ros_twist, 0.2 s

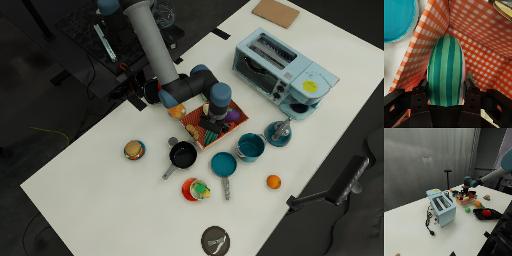R 708 -78 72, -1 0 -100, -97 -26 1, 42. Camera 963 -518 1066, -30 34 -89, 75 67 0

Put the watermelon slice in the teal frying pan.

twist: {linear: {x: 0.000, y: 0.002, z: 0.034}, angular: {x: 0.00, y: 0.00, z: 0.00}}
gripper: {position: 0.002}
